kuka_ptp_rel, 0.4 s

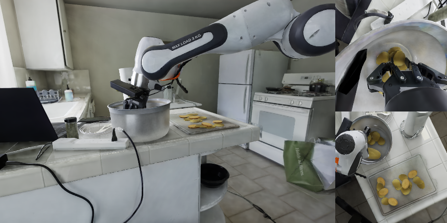R joints 22 50 -3 -61 5 128 100, 792 300 43, 27 15 -95, 95 10 28, 45. Camera 219 692 243, 67 -71 -21, -73 -68 -3

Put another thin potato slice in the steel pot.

PTP_REL {A1 -0.10, A2 0.19, A3 0.08, A4 0.16, A5 0.28, A6 0.02, A7 0.22}
GRIP(56.8)
